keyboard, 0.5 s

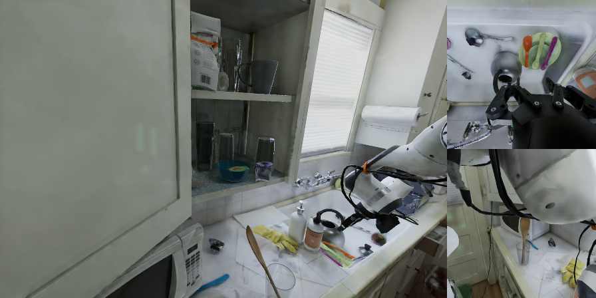R 627 578 764, -21 90 37, -88 0 -48, 70. Camera 825, 1 27 96, 100 -5 0

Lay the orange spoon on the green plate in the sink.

> f2 z18
